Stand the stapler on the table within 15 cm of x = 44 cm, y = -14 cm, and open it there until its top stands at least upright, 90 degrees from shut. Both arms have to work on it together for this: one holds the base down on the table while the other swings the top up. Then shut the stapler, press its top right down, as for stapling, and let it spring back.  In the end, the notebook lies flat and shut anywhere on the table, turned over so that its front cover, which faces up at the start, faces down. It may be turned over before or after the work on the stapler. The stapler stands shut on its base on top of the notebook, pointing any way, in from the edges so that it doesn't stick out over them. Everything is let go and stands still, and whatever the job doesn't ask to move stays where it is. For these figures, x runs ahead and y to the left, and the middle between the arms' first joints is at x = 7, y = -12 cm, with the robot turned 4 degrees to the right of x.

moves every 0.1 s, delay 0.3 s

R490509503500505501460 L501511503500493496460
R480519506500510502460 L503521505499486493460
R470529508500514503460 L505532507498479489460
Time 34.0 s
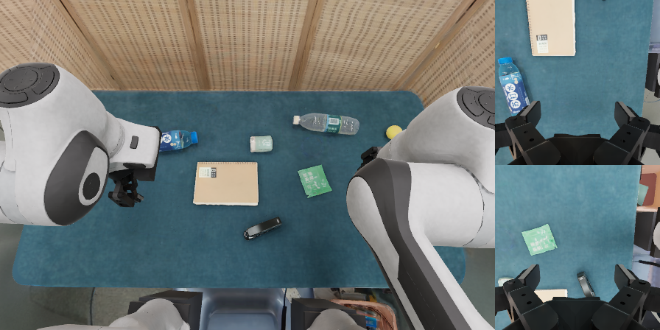C568 R564642294499600499497499400085e559556176 L441639302501600503496503400085e434557182

R464537509498516503475 L505540508497476487460
R462541509497517504490 L505544510495475486460
R462542510497518504500 L505544510494475486460
R463541511497518505500 L505543511493475486469
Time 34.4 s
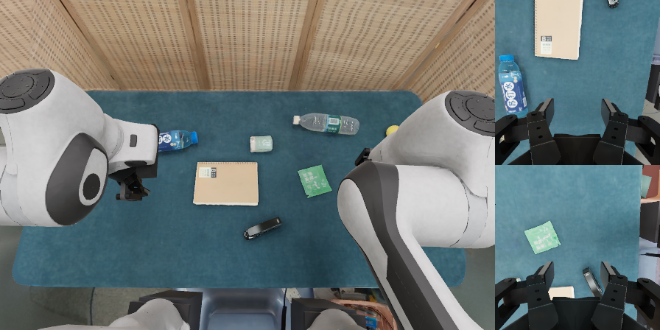C568 R559644295498600501488501401049e558555178 L442642303506600504508504400050e434556183

R463540511497518505500 L505542511493475487484
R463540510497517505500 L505542511492475487500
R463540510497517504500 L505542510492475487500
R463540509496518504500 L505542510491475487500
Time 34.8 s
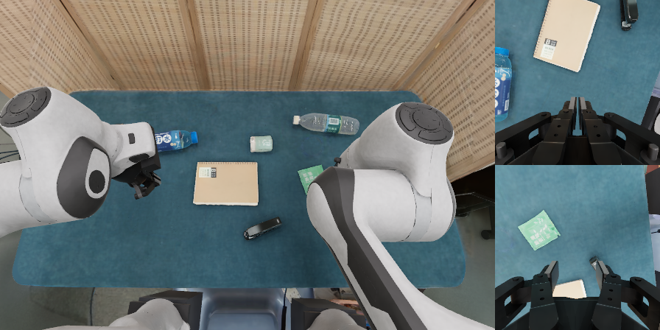C568 R549654298495600501472500404044e557553184 L444653306519598503531497405003e434553190

R462540509496518505500 L504542510490475487500
R462540509496518505500 L505541510489475488499
R463540510496518505500 L505542511488476488499
R463540510496518505500 L506542511488477488499
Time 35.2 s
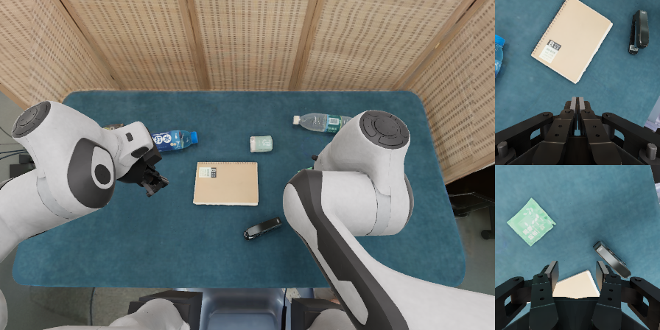C568 R539664302491600502456498410044e556550194 L445664308531595502552485416002e434550201

R462540510495518505500 L507541513487477488499
R461539511495517505500 L507541514486477488499
R459538513495517505500 L507541515486478489499
R460539513495518505500 L506542515485479489499
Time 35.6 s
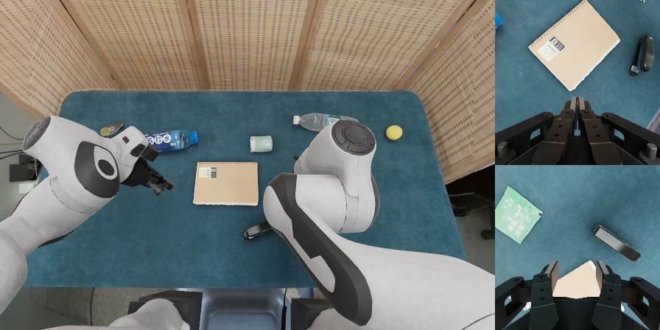C568 R530673304488599502442495419044e555548205 L446675310543590502567469432002e433548214

R460541513495518505500 L505543514484479489499
R464544511495518505500 L504544513483479489499
R466547510494518506500 L505543511483480488499
R475536507495513505500 L504532509487486491499
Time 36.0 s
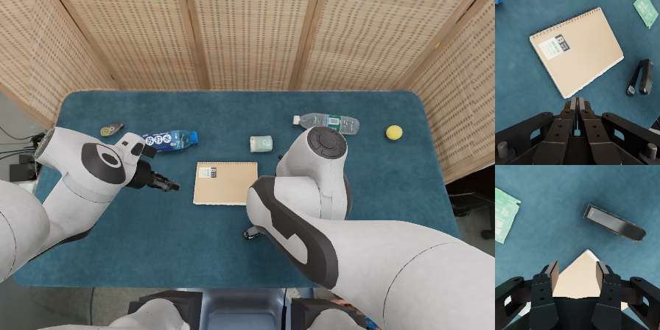C568 R520683307485599502430491430044e554549218 L448685312554584501575453452002e433549229

R480536506495512504500 L503529509487487492499
R484533506496512504500 L503525508488488492499
R485532505496512504500 L504523508489487491499
R487525503497509503500 L502518506491490493499
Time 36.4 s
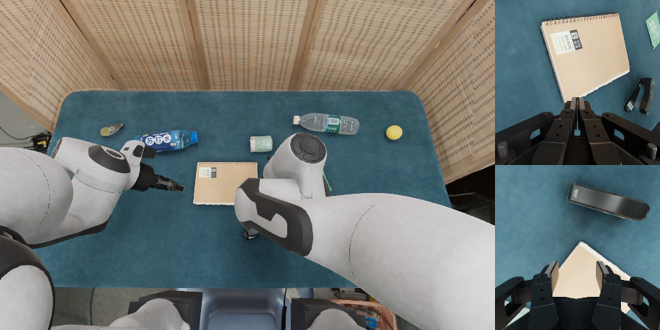C568 R513693309481598502421486441044e552551232 L449695313561579500576441473002e433552244

R488524502497507502500 L501518505492492494499
R490521502498506502500 L501517505493493494499
R491520501498505502500 L501516505494494495499
R492519501498505502500 L501516505495494495499
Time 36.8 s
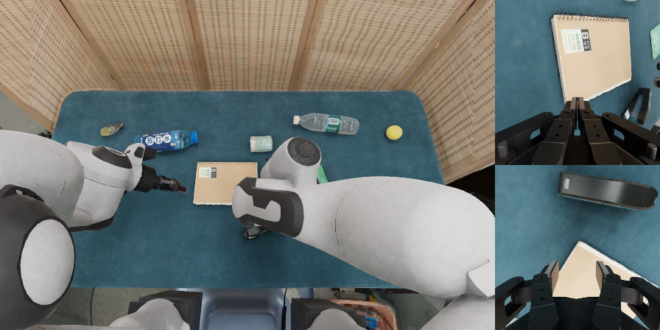C568 R511700310479598501416483448044e552554240 L449701314565576499575435485002e433555253

R492519501498504501500 L501516504495494496499
R492518501498504501500 L502515504495495495499
R492518501498504501500 L502514504496495495499
R493518501498504501500 L502513505496495496499
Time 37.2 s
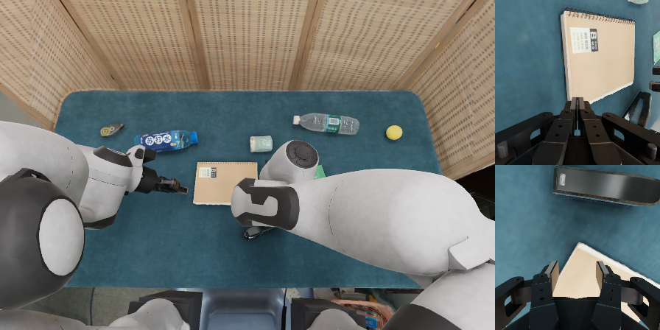C568 R510704311479598501415482451044e551555244 L449705315567574498573433491002e433558257

R493515501499503501500 L502511505497496497499
R494512501499503501500 L502508504498497497499
R494509501499503501500 L503505504498497497499
R494508501499503501500 L503504504498498497499
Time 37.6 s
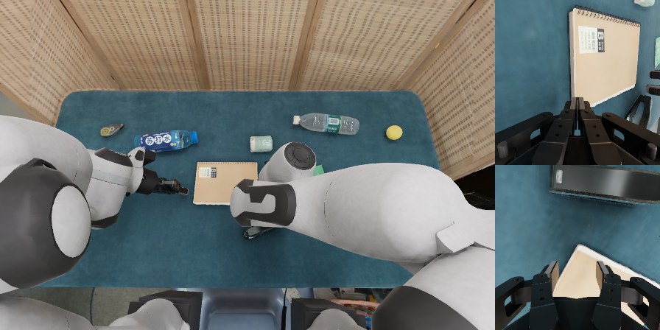C568 R509707311478598501414481452044e551557247 L449707315569572498572431496002e433560261

R494507501 L503504504499498497499
R494507500 L502504503499498497499
R495507500 L501504503499498498499
R496506500 L501504501
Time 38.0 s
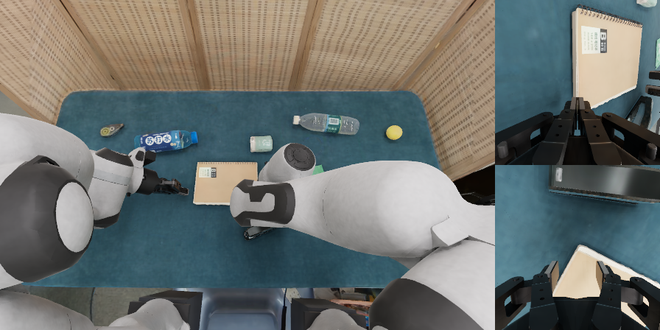C568 R509708311478598501414481453044e551558249 L449708315569572498572431497002e433560262

R499504501 L501502501
hold
R501499501
R502498501
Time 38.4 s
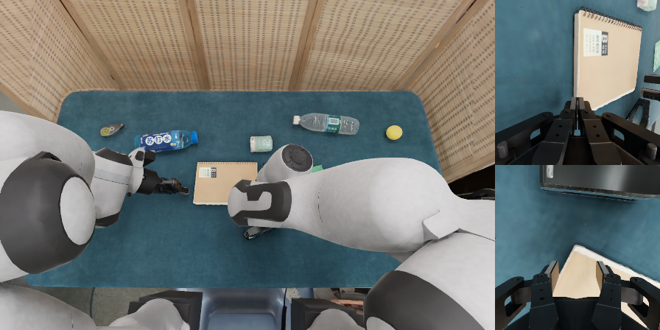C568 R508709311478597501413480455044e550558250 L450709315571571499571429499002e432561263

R502498500
R502498500
R501498499
R501498499
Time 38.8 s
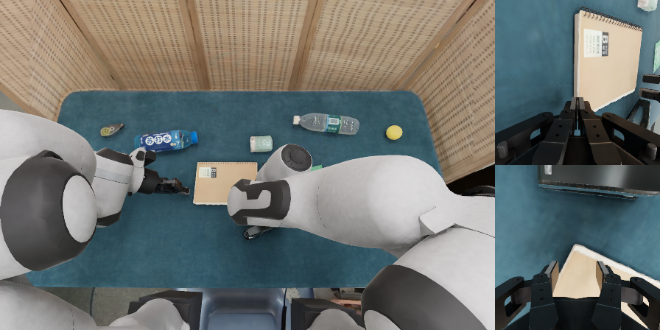C568 R507710311477597501413480455044e550559251 L450710316571571499571429499002e432562264

R501498499
R501498499
R501498499
R501501500 L503502500
R501504500 L505505500
R501506501 L506508499
R501508501 L505511499
R501509501 L503512498
R499510501 L502514497
R497511501 L501514497
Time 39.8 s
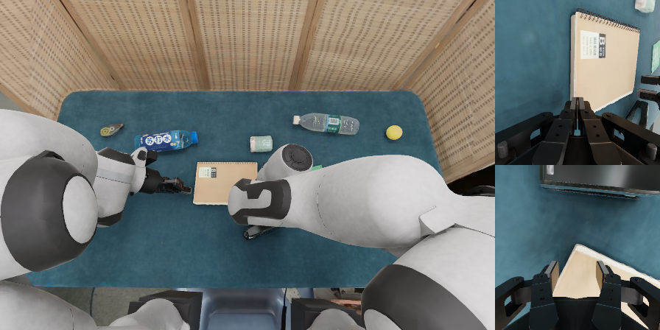C568 R508710311478597501413480455044e550559251 L452709316572570499570428499002e433562264

R495511501 L501514498
R494511501 L500513499
R494509502 L499511499
R496508503 L498510499
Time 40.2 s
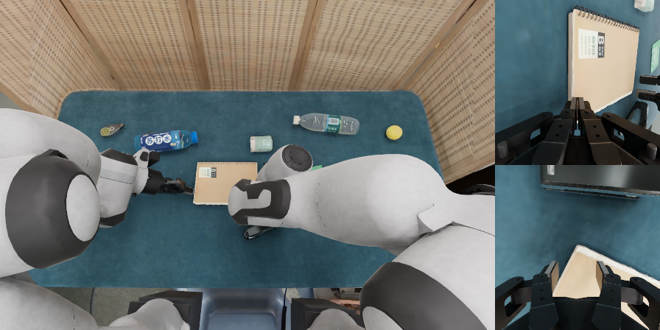C568 R508711311478597501413480455044e550559252 L453710316572569499569428499002e433562265

R497507503 L498510500
R498507504 L497510500
R498507503 L497510500
R498506503 L498508500
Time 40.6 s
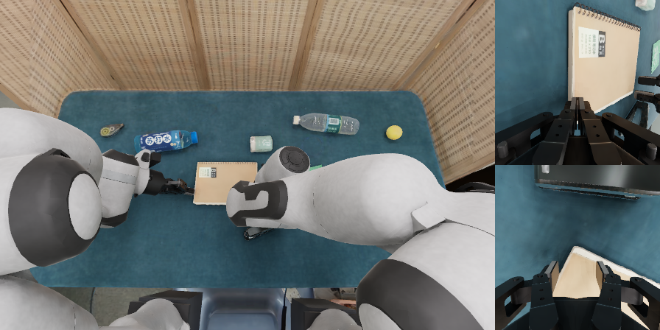C568 R507711311478597501413481455044e549560253 L454711316572569499569428499002e433563266

R498505502 L499506500
R499503501 L500504501
L501501502
hold
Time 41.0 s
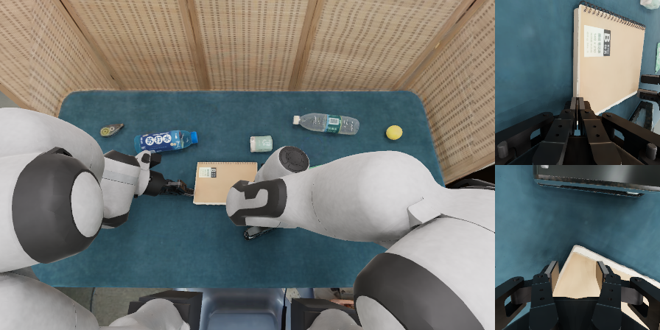C568 R507713311478597501413480455044e549561254 L453713315571570499570429499002e433563266

hold
hold
hold
hold
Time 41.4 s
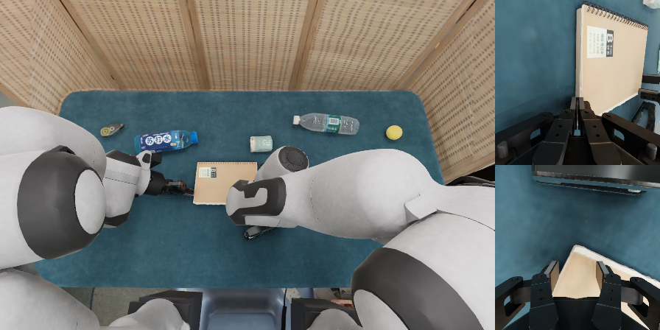C568 R506713312477597501413480455044e549561255 L453714316571571499571429498002e433564267

hold
hold
R500501500 L499500499
R501503500 L499501499
R499503500 L500502499
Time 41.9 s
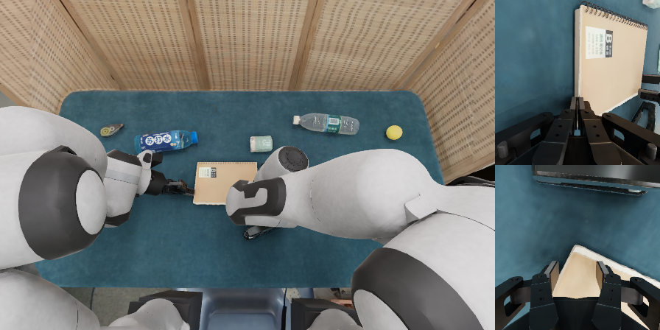C568 R506713312477597501413480455044e549561255 L453714316571571499571429498002e433564267

R498502500 L500503499
R496502500 L501504498
R495503499 L501505498
R494503499 L502506498
R492503499 L502506498
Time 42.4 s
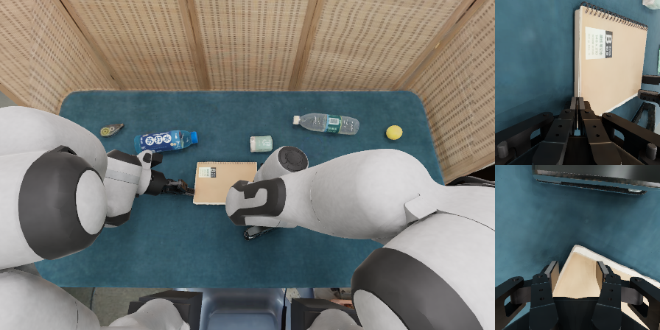C568 R506713312478597501413480455044e549561255 L453714316571571499571429498002e433564267

R490503499 L502506498
R489502499 L502506498
R487502499 L502506498
R486503499 L502506498
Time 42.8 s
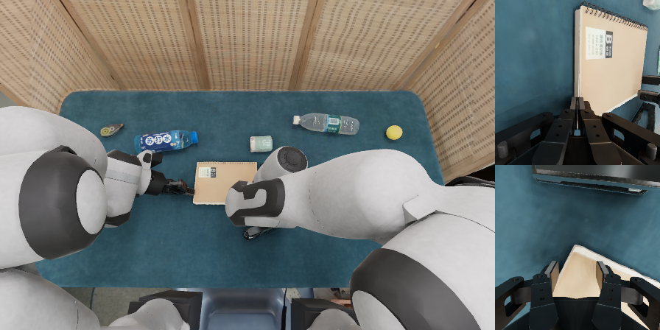C568 R506713312478598501413481455044e549561255 L453714316571571499571429499002e433564267

R487499499 L502506498
R488496499 L502506498
R489487498 L503506498
R489478498 L503506497
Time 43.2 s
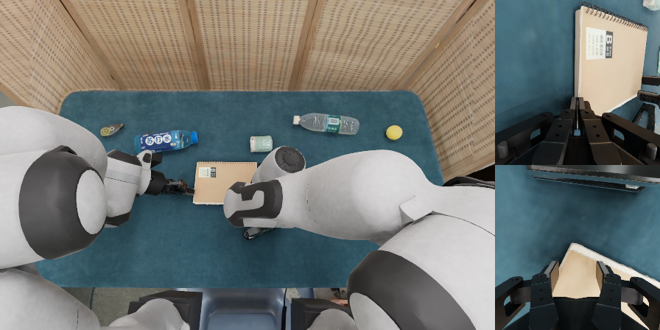C568 R505713312478598502413481455044e548561254 L453714316571571500571429499002e433564267

R488466498 L503506497
R490456497 L503506497
R492450497499502499500 L503506497
R493448496499502497500 L503506497
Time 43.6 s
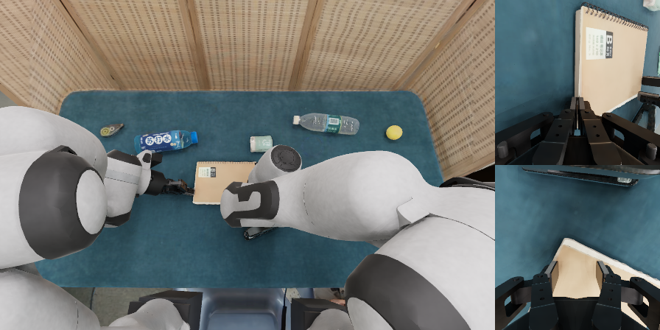C568 R502711312478597501413481454044e547561253 L453714316571571500571429499002e433564267

R491449494499501493500 L503506497
R488452494499501491500 L503505497
R484455494499501489500 L503505497
R482457494499501489500 L503505497
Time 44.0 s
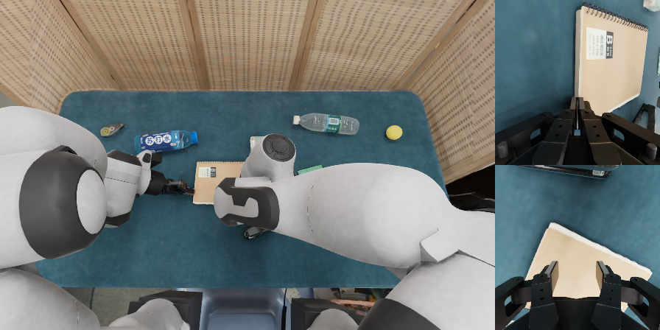C568 R497700314479598501413481455044e547557245 L453714316571571500571429499002e433564267

R480460495499501488500 L502505497
R480461496499501488500 L502505497
R478464498499502488500 L502505497
R476466498499502488500 L502505497
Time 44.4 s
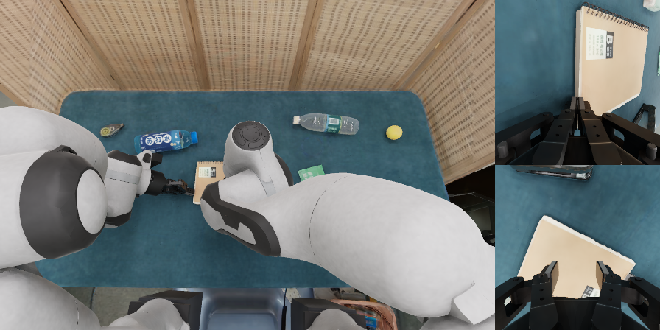C568 R490689313489599501411491454044e547553237 L453714316571571500571429499002e433564267

R473469498499501488500 L502505497
R470472498499501488500 L501505497
R465477499499501491500 L501505497
R463481500498501494500 L500505497
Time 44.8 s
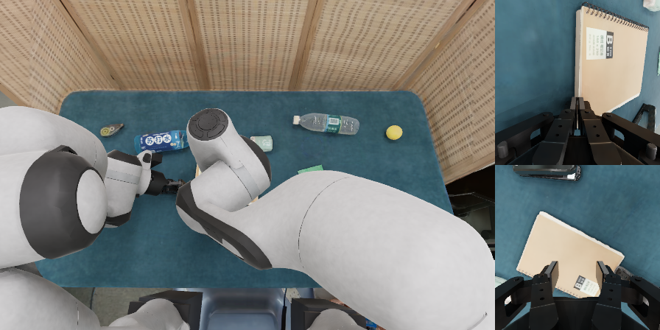C568 R482679313501600501411501455044e545553235 L453714316571571500571429499002e433564267

R462484501498501504500 L499505497
R462485501498501513500 L498505497
R469488500498501517500 L490495505498502503499
R474489497497500519500 L482485513497502506499
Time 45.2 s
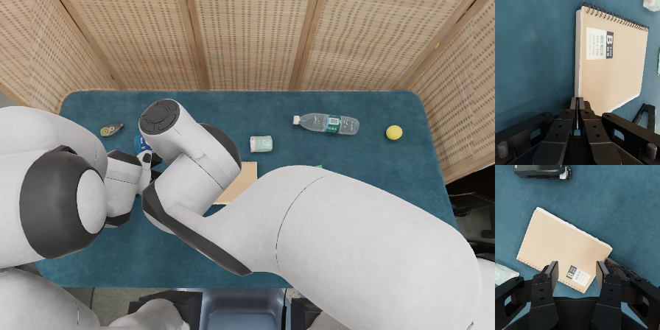C568 R472671313508600502411508455044e542554236 L453714316571571500571429499002e433564267

R481490496497499518500 L476477519496503508499
R488492494498499518500 L474465523494503511499
R493494493499499518500 L474455524493503513499
R498494491499499517500 L477449522493503515499
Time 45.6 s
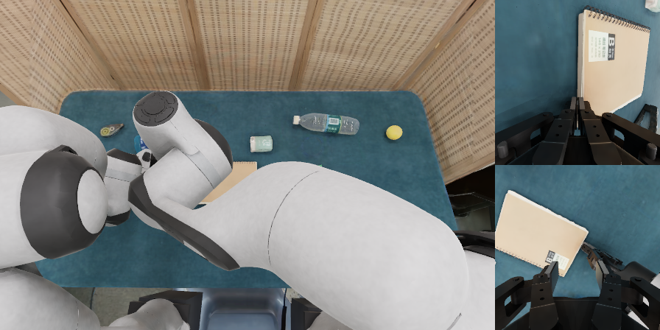C568 R461668315493600502410495456044e541555238 L451714318569572499572431499002e434564267

R503493490499499513500 L482444519493503516540
R507492489500499509500 L486441515493503516540
R508490489500499506500 L489442511493502516540
R508490489500499504500 L491442508493502515540
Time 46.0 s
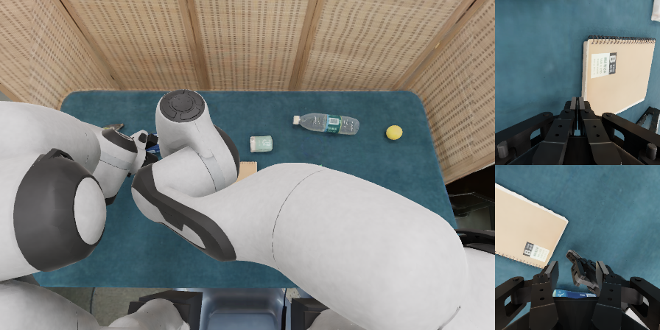C568 R456668316476597501413479456044e542555238 L445706326560580492580440500002e435561263

R508491489 L492441505492502515539
R507492490 L491443503492502515527
R507493490 L490442504492502516515
R507493491 L489442504492502517500
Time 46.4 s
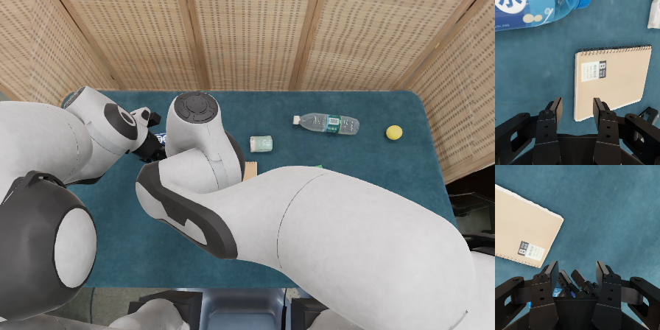C568 R456668316471596501414474456044e543554237 L445692332546588486588453499043e436557256

R506495494 L488443504492501517500
R503497497 L492443503492501518500
L496444503491501519500
L498447502492501519500
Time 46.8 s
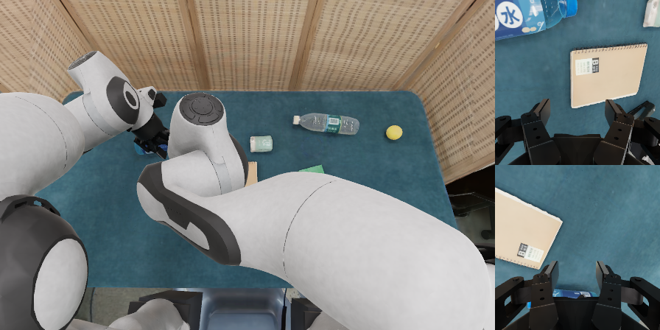C568 R457666314469595501415473456044e544553235 L446678336533592478594465498064e437554250

R498502501 L509456500494500515500
R498502501 L517466497496499511500
R498502501 L519474494498498508500
R498502502 L515493492498498507500
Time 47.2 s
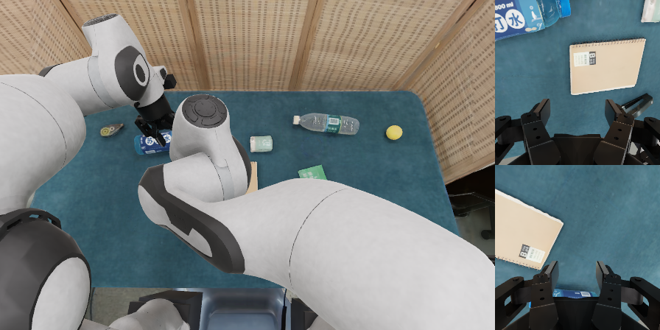C568 R458665313469595501415473456044e545552233 L450665338520594471597478497064e439554248

R498502502 L511508492499497507500
R498502502 L506516493499497506500
R498502502 L496518496499497506484
R498502502 L488516498500496505484
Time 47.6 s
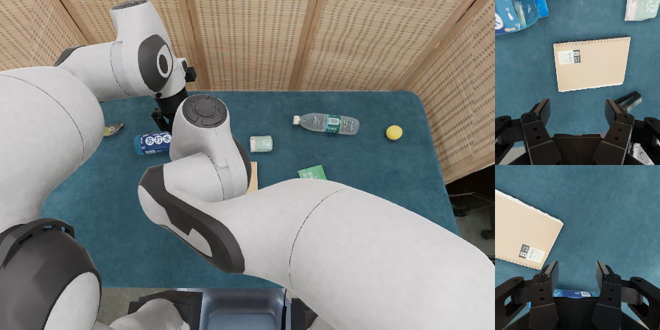C568 R458665313469595501415473456044e545552233 L462661338517594469598481496064e441554248

R500489502 L484507500500496504471
R501478502 L483499501501496504484
R502475502 L483494500501496503486
R503478500 L484491500501496503465
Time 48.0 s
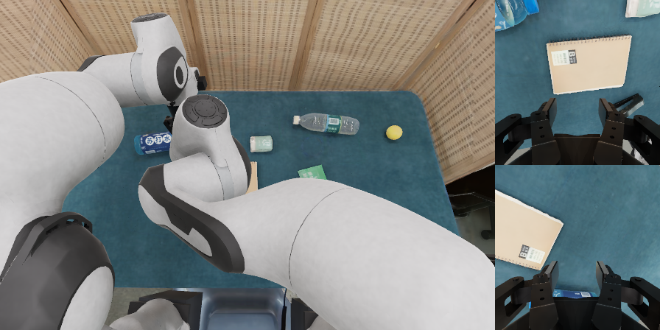C568 R458665313469595501415473456044e545552233 L465668337515594468598483495049e443555251

R504483498 L484491500501496503466
R504488496 L484491500501496503467
R504491496 L485491500501497503481
R504492497 L487492499501498503500
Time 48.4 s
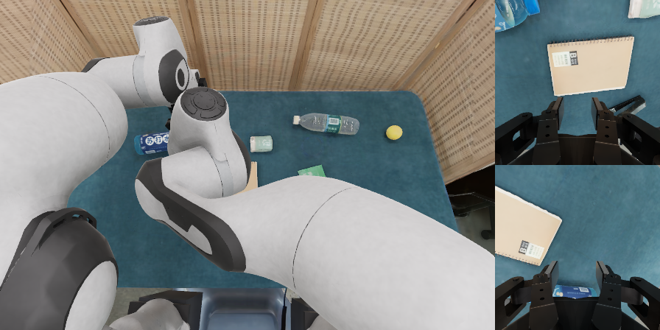C568 R457662314468595501415472456044e545552232 L465669337514594468598483495026e444555251

R503494498 L491493498
R503497499 L496495496
R502500500 L499498495
R502502500 L501501494
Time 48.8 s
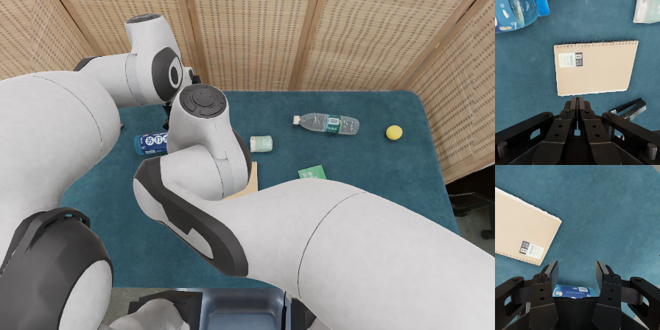C568 R458660313469595500415472455044e546552231 L462668338514594469599485499002e443555251

R501503499 L502502495
R500503499 L502502497
R500503499 L502501499
R504497496 L501497500
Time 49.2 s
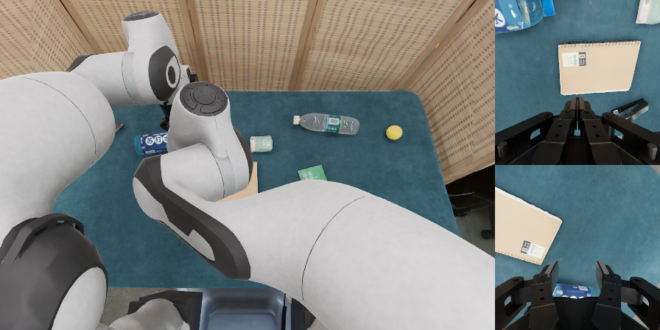C568 R458658313469595501415472455044e546551230 L461667338513594470599486499002e442554250

R507492494 L501494501
R510488493 L500492501
R511486492 L500491502
R511487493 L501491502
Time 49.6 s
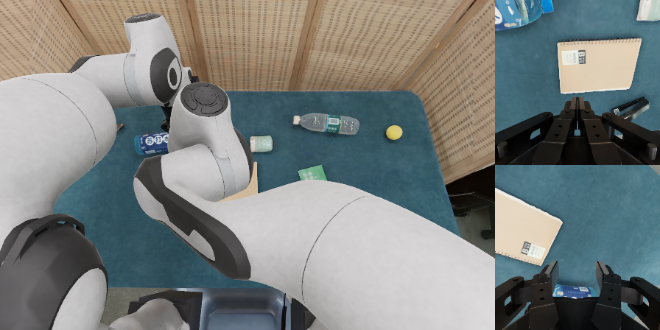C568 R459659313469595500415472456044e546551229 L461667337513594469599486498002e442554249

R511489493 L501492503
R510491494 L501493503
R510492495 L500493504
R509492495 L500494504
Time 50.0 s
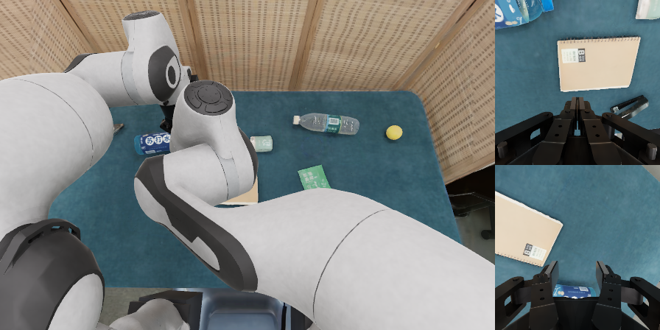C568 R461656311469595500415472456044e548550226 L461665337513594469599486498002e442554248

R508493496 L501495504
R506495497 L501496504
R504497498 L501496504
R504498499 L501497505
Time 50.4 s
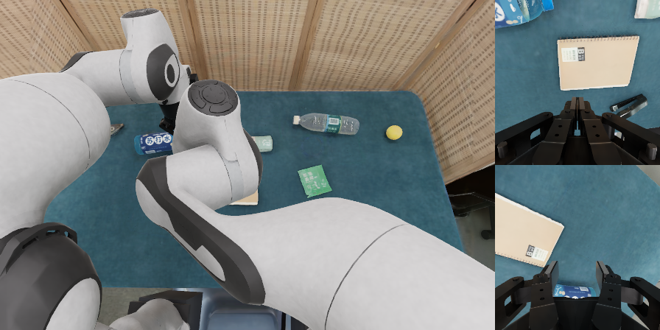C568 R462654310469595500415472456044e549550223 L461664336513594469599486498002e442553248

R503499499 L500497505
R503499500 L500498504
R502499500 L500499503
L500501502
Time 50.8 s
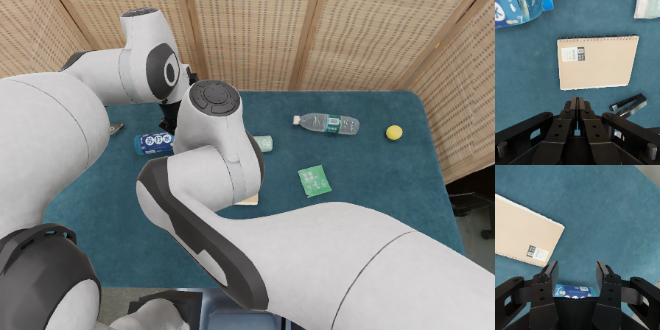C568 R463653309469595500415472456044e549549222 L461663336513594469599486498002e442553247

L500502502
L500502501
L500502501
L500502501
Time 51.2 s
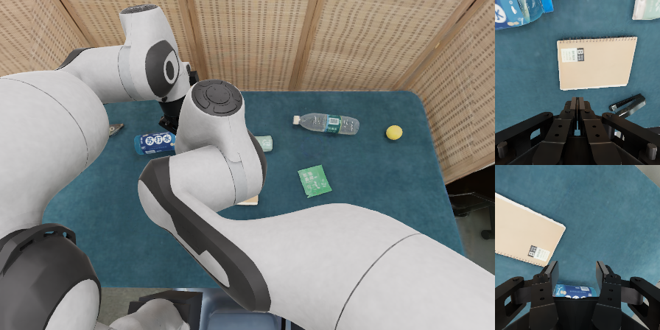C568 R464653310469595501415473456044e549549221 L461662337513594469599486498002e442553248

L500502502
L500502502
L500502502
L500502501
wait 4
